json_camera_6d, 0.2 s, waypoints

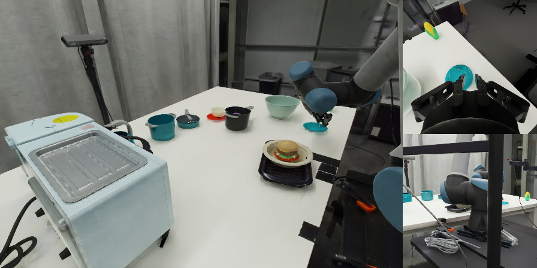R 505 -55 893, 59 56 58, 30 52 -80, 28. Camera 435, -3 -89 -46
{"arm": {"position": [0.505, -0.055, 0.893], "rotation": [0.751, -0.647, -0.133, 0.303, 0.517, -0.800], "gripper": 0.028}}

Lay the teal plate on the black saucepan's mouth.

{"arm": {"position": [0.509, -0.054, 0.896], "rotation": [0.754, -0.644, -0.130, 0.301, 0.515, -0.803], "gripper": 0.028}}
